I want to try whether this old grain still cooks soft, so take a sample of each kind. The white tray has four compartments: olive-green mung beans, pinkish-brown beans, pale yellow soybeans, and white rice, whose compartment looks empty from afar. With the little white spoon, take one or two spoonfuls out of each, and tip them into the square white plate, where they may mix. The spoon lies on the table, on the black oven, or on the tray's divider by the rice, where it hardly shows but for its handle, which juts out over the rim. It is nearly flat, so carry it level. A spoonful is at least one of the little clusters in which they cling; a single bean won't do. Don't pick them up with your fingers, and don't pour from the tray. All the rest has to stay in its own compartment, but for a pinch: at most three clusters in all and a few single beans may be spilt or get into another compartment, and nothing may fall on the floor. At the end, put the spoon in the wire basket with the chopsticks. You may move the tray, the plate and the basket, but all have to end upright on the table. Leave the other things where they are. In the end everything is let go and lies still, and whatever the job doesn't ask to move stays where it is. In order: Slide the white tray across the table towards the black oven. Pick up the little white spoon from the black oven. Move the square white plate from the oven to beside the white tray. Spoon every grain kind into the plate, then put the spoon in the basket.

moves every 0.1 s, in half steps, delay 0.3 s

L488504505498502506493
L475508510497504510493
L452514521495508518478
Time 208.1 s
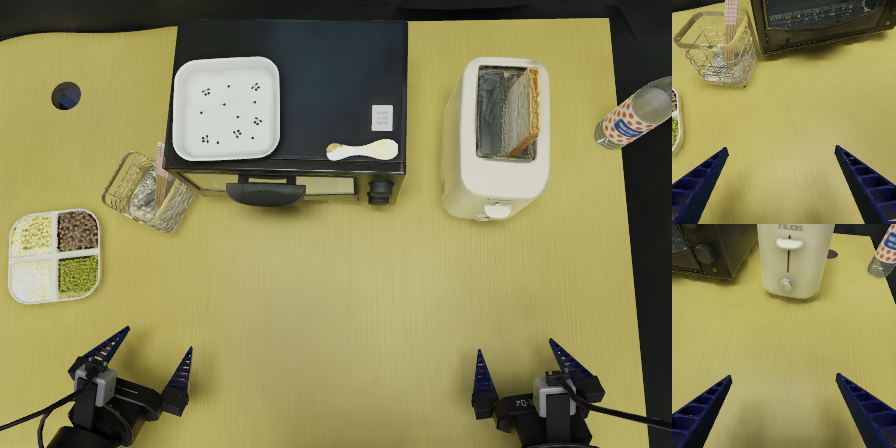C580 R561681239489558581599496516104e577618120 L426681239523556580596501472104e399602131

L438520524490512523481
L448514522493510520490
L448516520495508520480
L440520524492510524481
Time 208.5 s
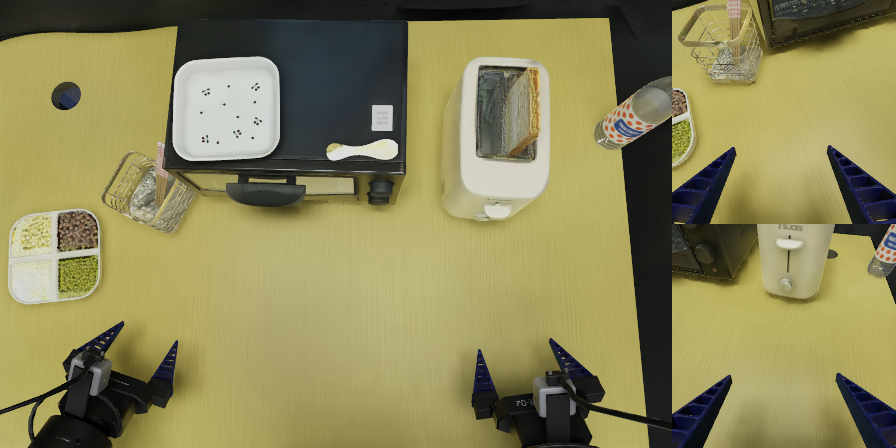C580 R561681239489558581599496516104e577618120 L418684243520562576593511466080e394600137

L442520522492510524489
L442518524492510524479
L438522524490510525480
L442518524492510524489
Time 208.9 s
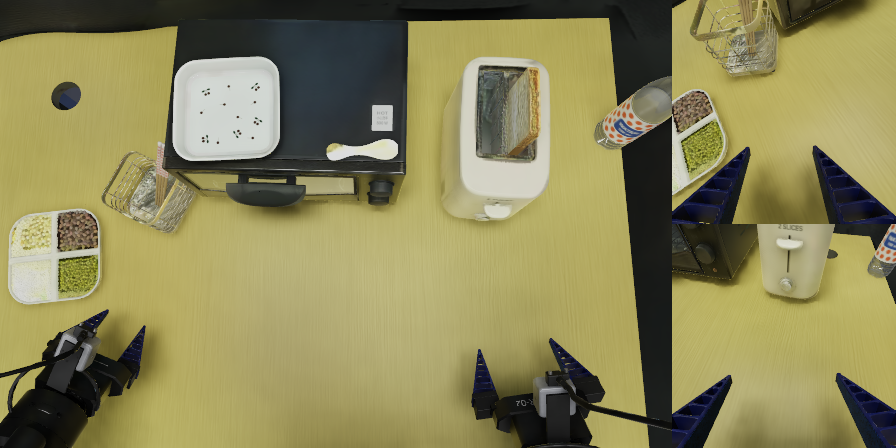C580 R561681239489558581599496516104e577618120 L409687247516568572589522460061e388597145

L451516519493508518481
L457514515495508516482
L465510514497506514491
L473508510495504512500
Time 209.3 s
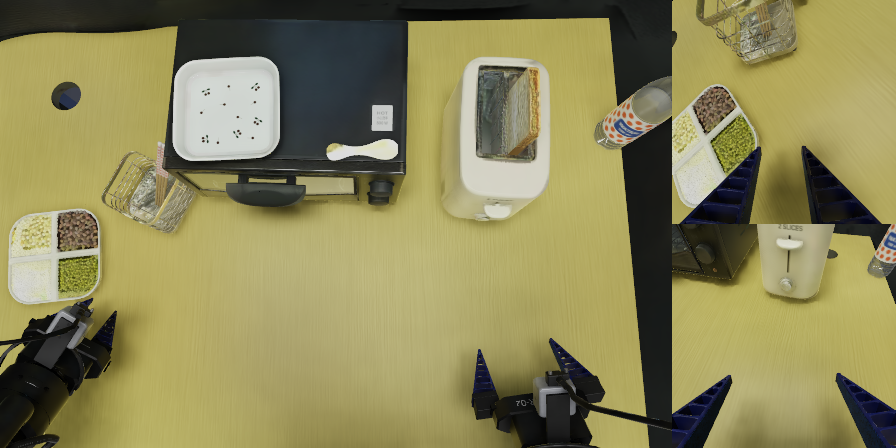C580 R561681239489558581599496516104e577618120 L397690251510574567581533452037e384594155

L477506508495504510500
L483504507498504506500
L486506505500502504493
L488504505500502504493
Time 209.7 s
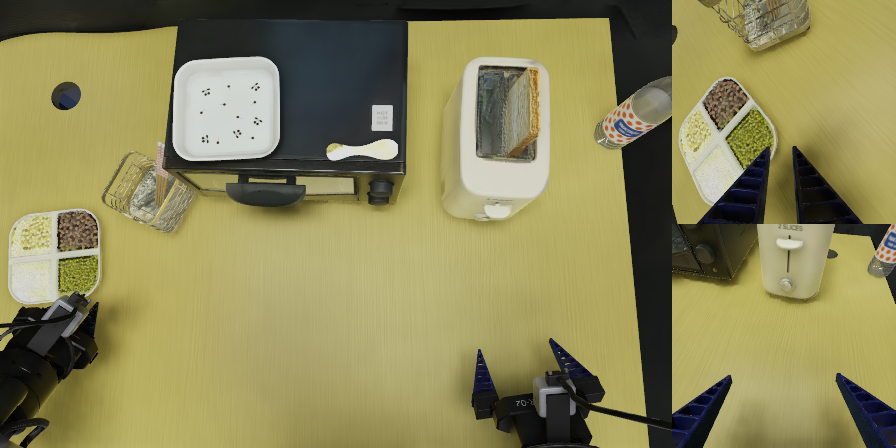C580 R561681239489558581599496516104e577618120 L391692254505577564576539447023e382593160

L490504503498502504500
L490502505498502504500
L488502505500502504500
L488504503500502506500
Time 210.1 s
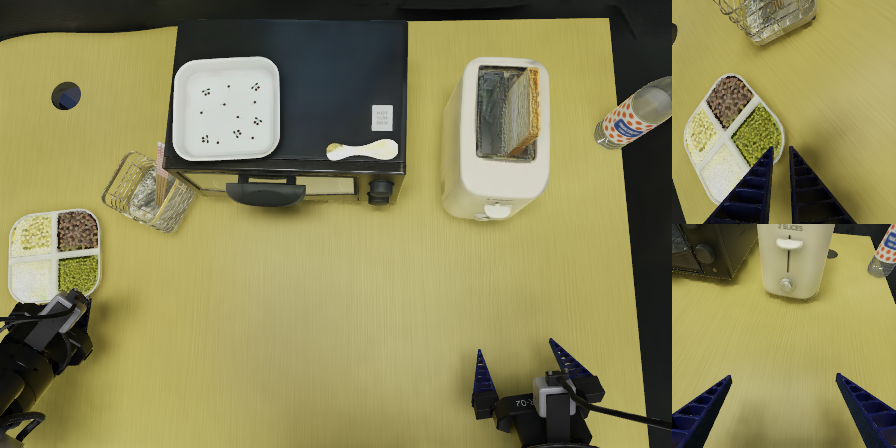C580 R561681239489558581599496516104e577618120 L388693255504578563574540446017e382592163

L492504501
L496502500
hold
hold
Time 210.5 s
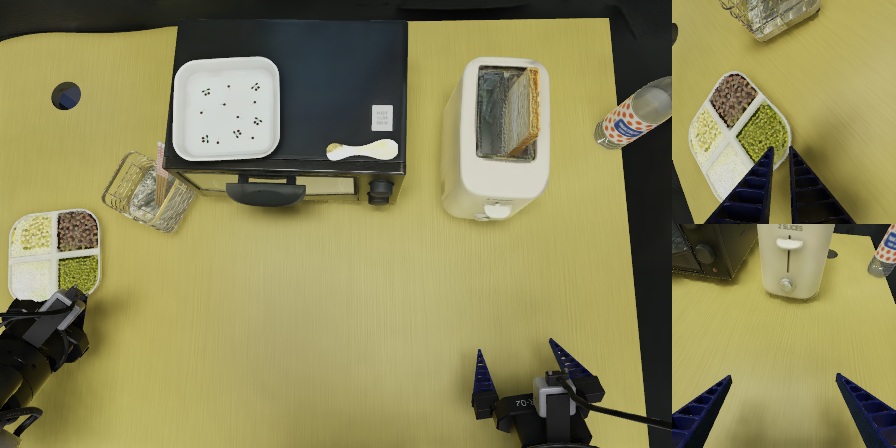C580 R561681239489558581599496516104e577618120 L386694256503578563571542444017e382592164

hold
L500508500
L500516500
L500530502
L500538504
L499536510
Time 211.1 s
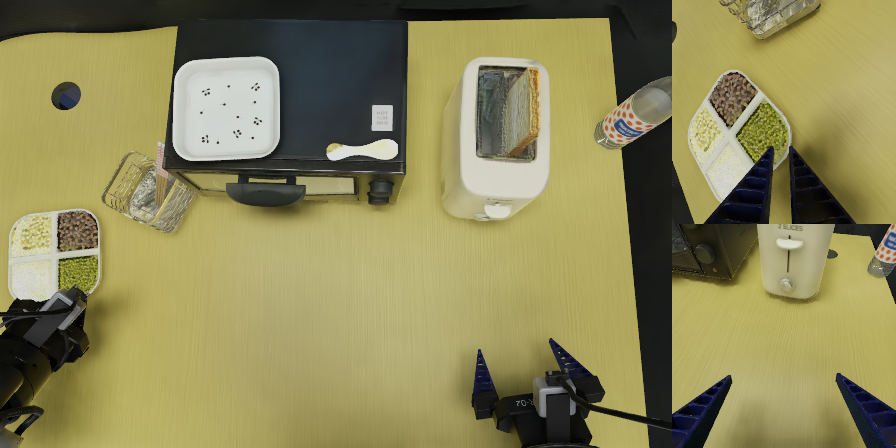C580 R561681239489558581599496516104e577618120 L386696255502578562571542444017e382594165

L501528516502502500500
L501518514
L499514508
L500506506500500498483
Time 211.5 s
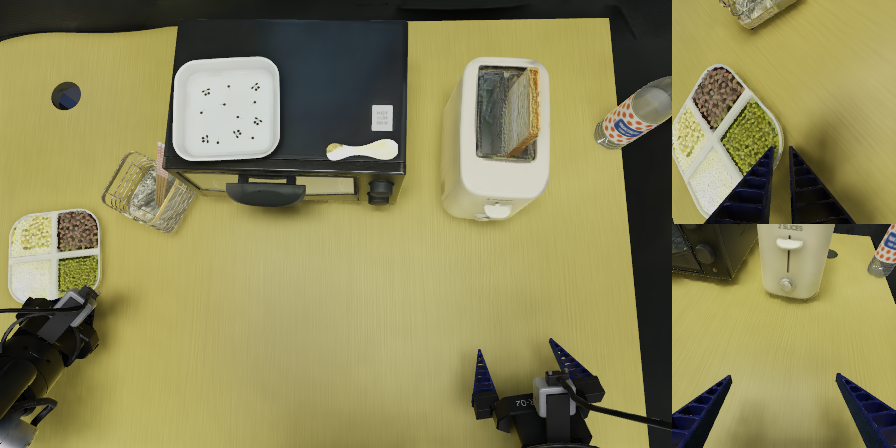C580 R561681239489558581599496516104e577618120 L386702257503578563571543444017e383599166

L502502502500500498483
L500500500500500500495
L500500500500500500495
L500500500500500500495
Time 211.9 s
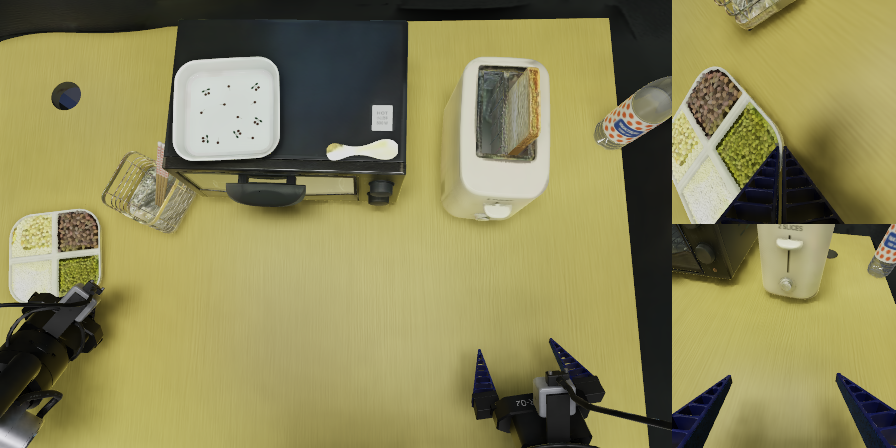C580 R561681239489558581599496516104e577618120 L386704258504578563571542444006e384601168

L506500494
L511498491
L530498476500504500495
L545496463500506500495
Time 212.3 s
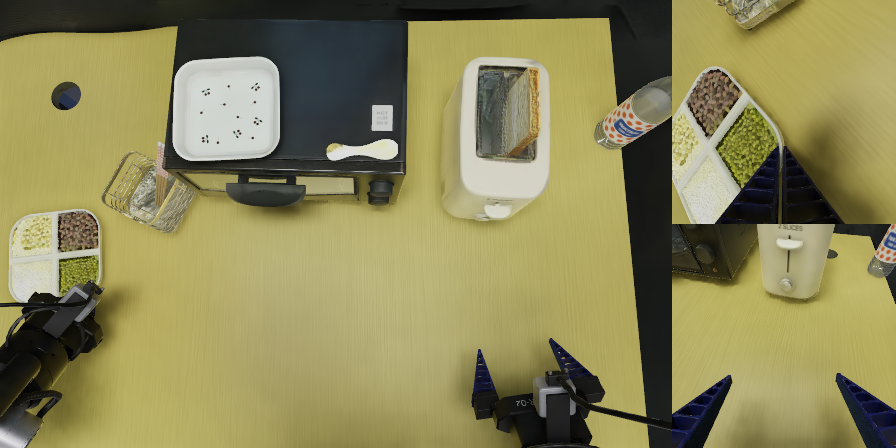C580 R561681239489558581599496516104e577618120 L386704258503578563571542444006e384601167

L555496456500508498495
L555498456500508498495
L538498473
L538498471500504500495
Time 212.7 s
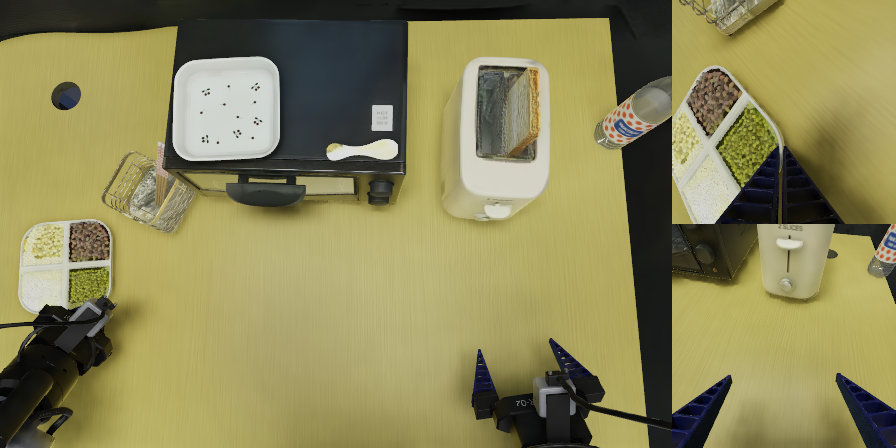C580 R561681239489558581599496516104e577618120 L394704251506578562568543441006e385603160

L547498459500508500495
L540498471500506498495
L536498470502504500495
L547498459502506500495
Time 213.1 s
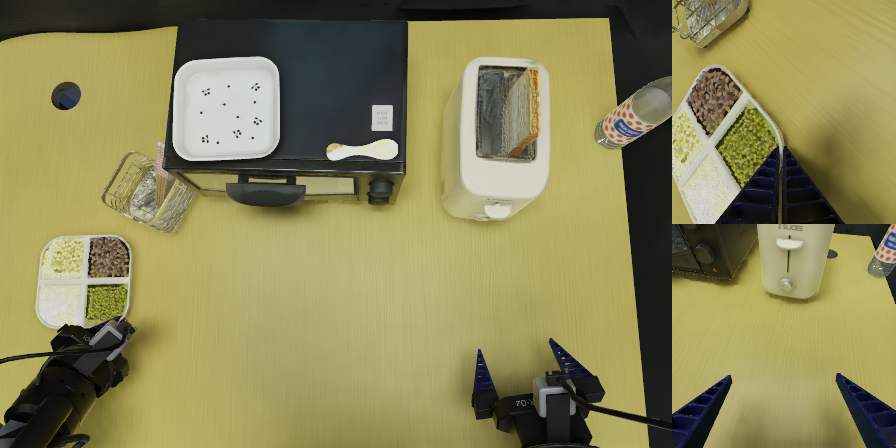C580 R561681239489558581599496516104e577618120 L401704244508578562566543438006e387604153

L538498469
L536498470500506500495
L547498461500508500495
L540498471
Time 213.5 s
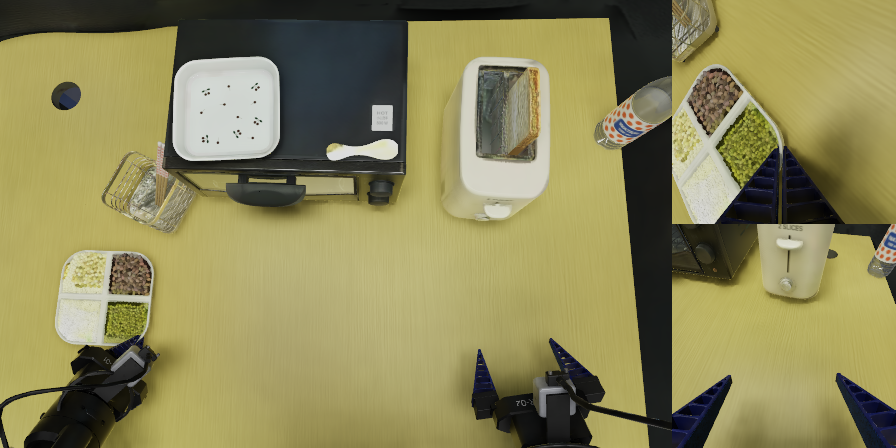C580 R561681239489558581599496516104e577618120 L410704236511578562564542436006e391605145

L536498472500506500495
L545498463500508500495
L540498469
L525500482
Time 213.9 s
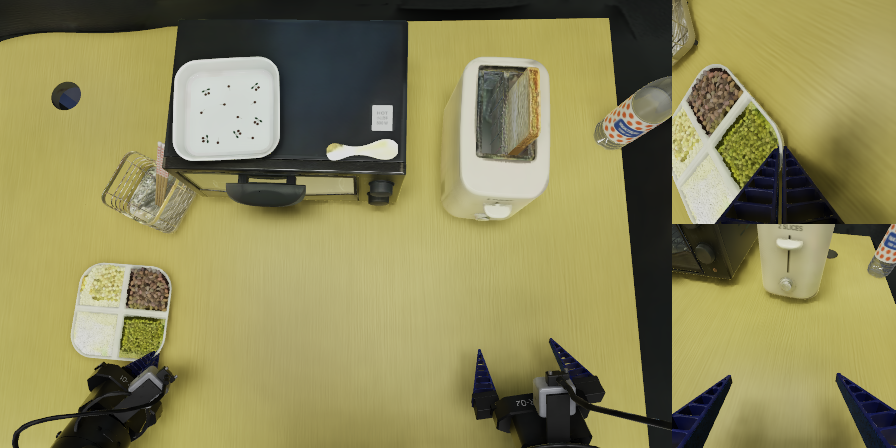C580 R561681239489558581599496516104e577618120 L417704230513578561560543433006e394605140

L511500493502502500514
L506500496500502500511
L502500498500500500507
hold
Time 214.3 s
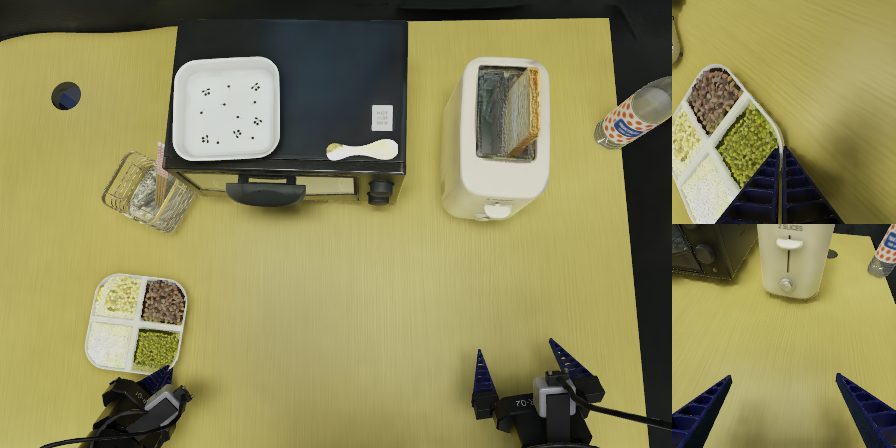C580 R561681239489558581599496516104e577618120 L423704225515578561559543431008e397605136

hold
hold
L498492496
L497486492
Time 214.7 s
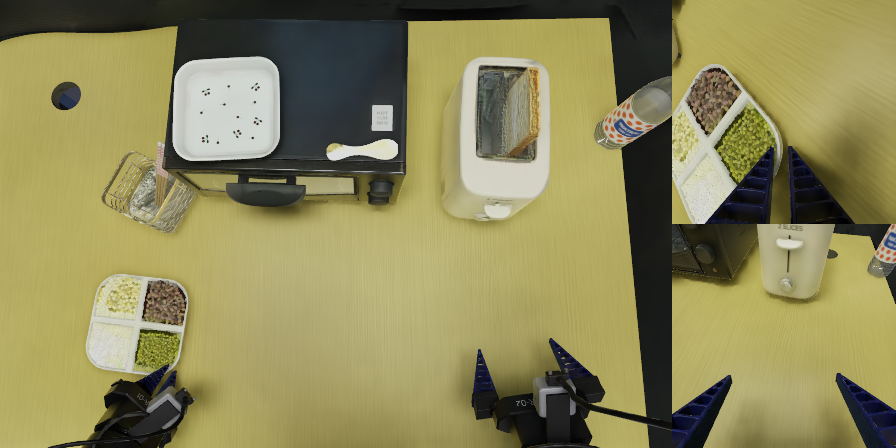C580 R561681239489558581599496516104e577618120 L423704225515578561559543431016e397605135

L497468488
L497450486
L499452490
L498460494
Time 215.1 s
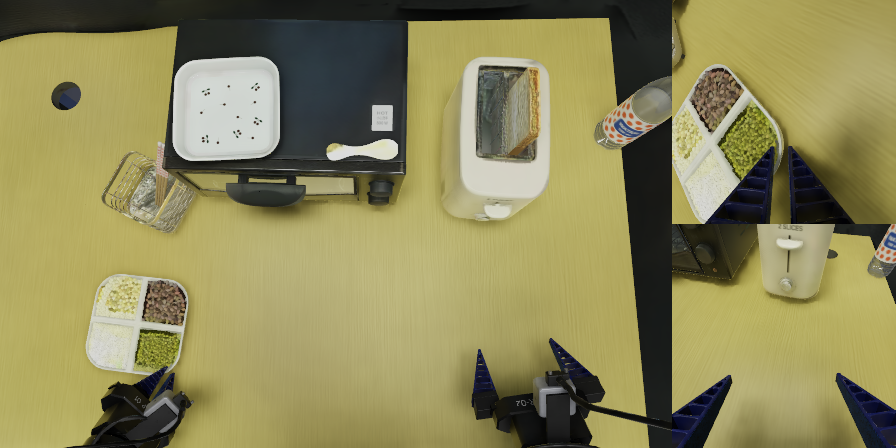C580 R561681239489558581599496516104e577618120 L423702224515578561559543431016e397602134

L498478498
L500494498
L500502498
hold
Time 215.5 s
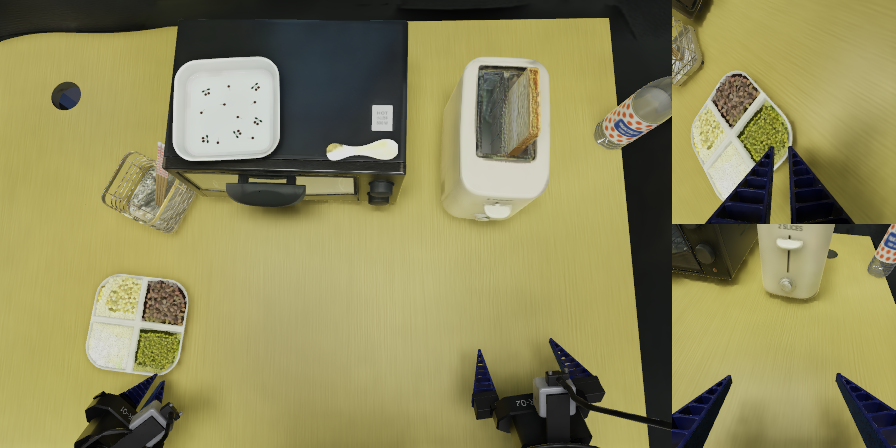C580 R561681239489558581599496516104e577618120 L423693222515577562559543431016e396595132

hold
R491494509500494500500 L501492514498496496500
R483488519498488498500 L502484526499492492500
R472476532498482498500 L507470549501490488500
R465470542498476498500 L510464559499488484500
R467470542500476496500 L510462561499488486500
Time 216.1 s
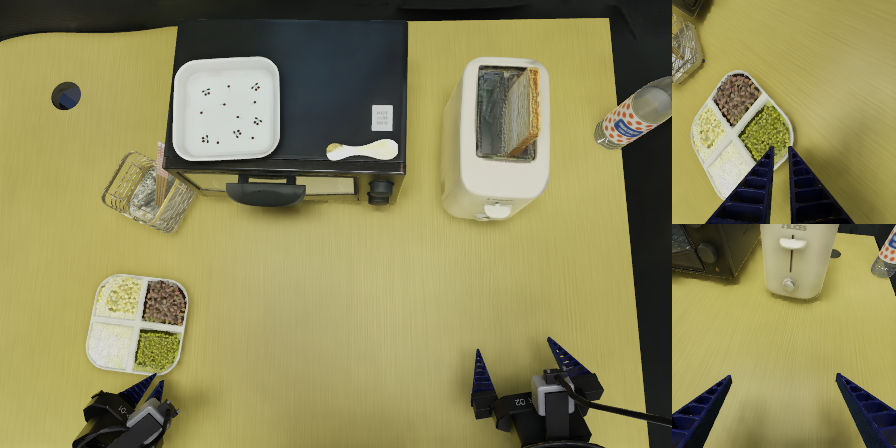C580 R560681240487559580598496519104e580619122 L423692224515578561561541432016e394594134

R467470542500476496500 L508462559499488488500
R463472542498476498500 L510460561501488486500
R465468546498476496500 L509458565501486484500
R478478531500484498500 L505474540501492490500
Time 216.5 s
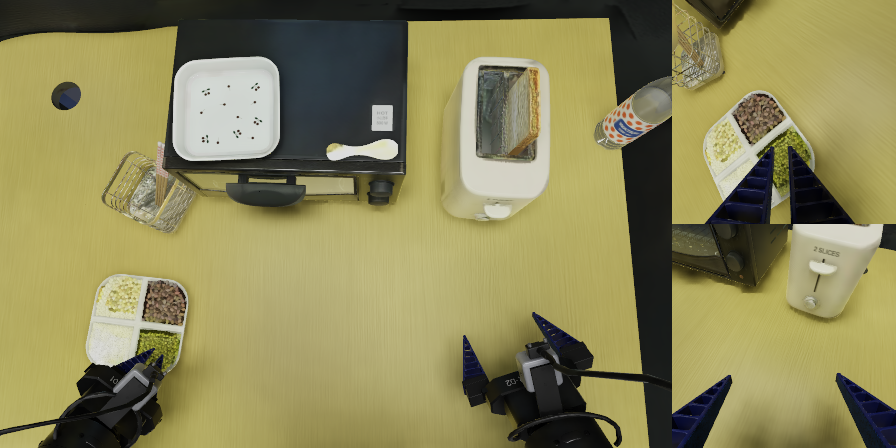C580 R553676247475561575594495535104e590624133 L424685234518577561572533438016e389594142

R478478531500484498500 L505472542501492490500
R470478534496478496500 L508468553497486486500
R465470546500474496500 L507458567501486486500
R478480531500484498500 L503474542501492490500
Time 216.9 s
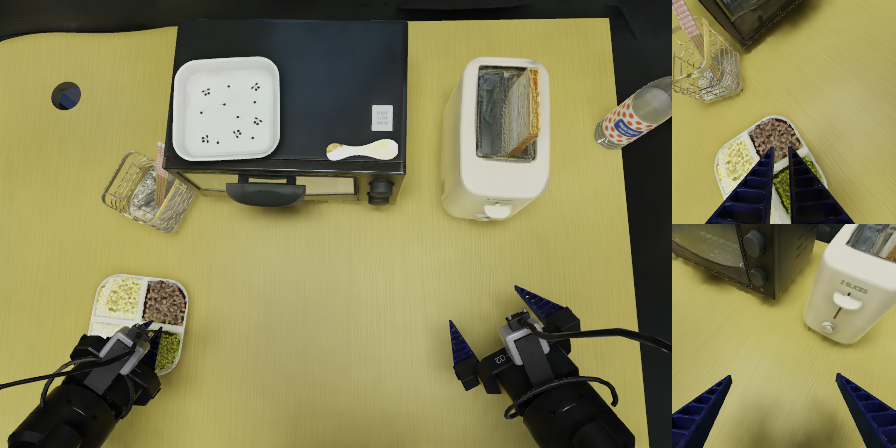C580 R546671254464563569587495550104e600628150 L427678245521575562581523446016e386595150

R480484529498486496500 L501474542501492490500
R470480534496480496500 L504468554499486486500
R465472544498476496500 L505460565499486486500
R478482529500484498500 L503474542501492492500
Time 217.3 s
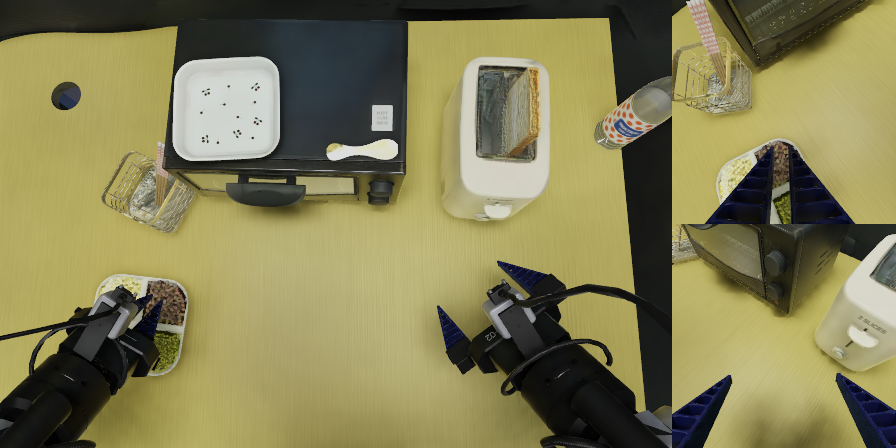C580 R540667261456565562578494562104e606629166 L428672255523574563587514452016e384596158

R480482529500484498500 L503474542501490490500
R470480534496478498500 L506470551497486484500
R467472546496476496500 L507460565499486484500
R480484529498486498500 L501476542499490492500
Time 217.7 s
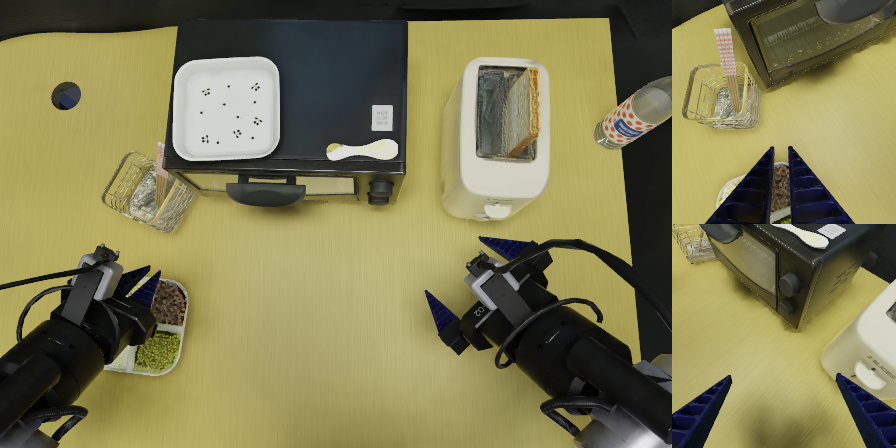C580 R535663267450566555570493571104e608628179 L429666265523572565591507459016e382596165

R482484535500488498490 L503476540501490492500
R473484542496480498490 L506470551499488486500
R470474556498478498494 L508460563499486482500
R483486537498488498500 L503474542499490490500
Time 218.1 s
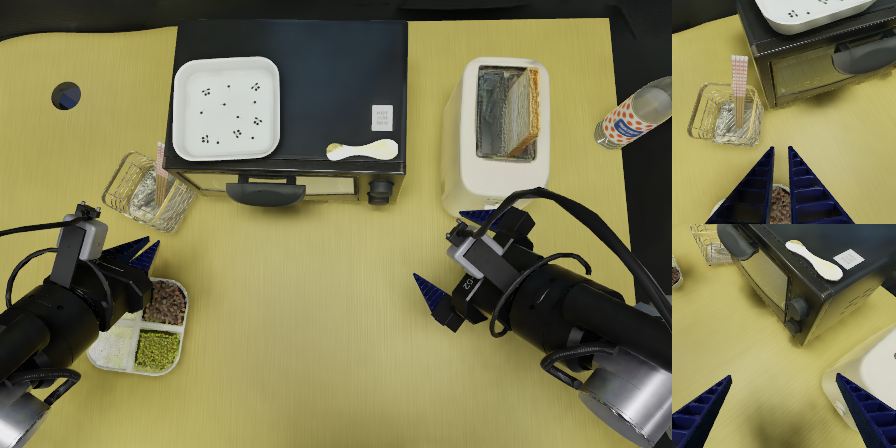C580 R529659274444568547559494581102e607625194 L430660275524571566594498467016e382598173

R483488541498490498480 L503478542499490490500
R476488552496484498480 L506476553497486486500
R473480566498484498489 L508468563499484484500
R485488545498490498500 L507480541501490488500
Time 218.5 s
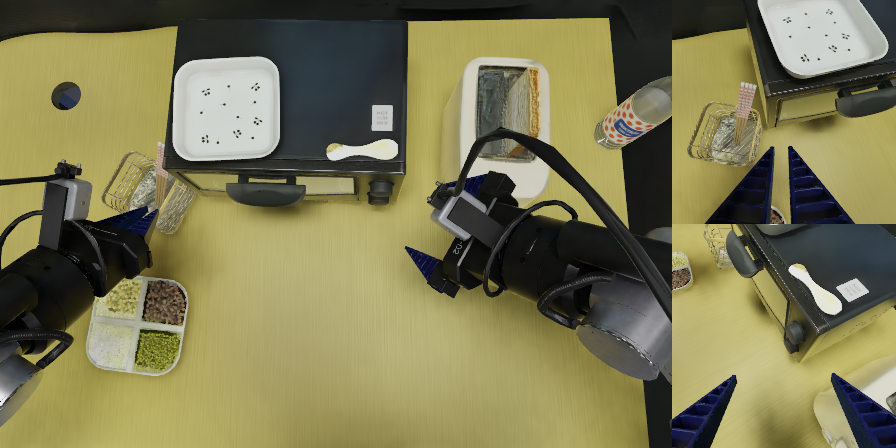C580 R523655283439570537547494588086e602620209 L432653285526569567596487476016e384601182

R485488543498490498482 L505488544499490488505
R478486555496486498482 L508490561497484484505
R476482562496486498490 L507486569497484482500
R489490537498492498500 L505492538499492490500
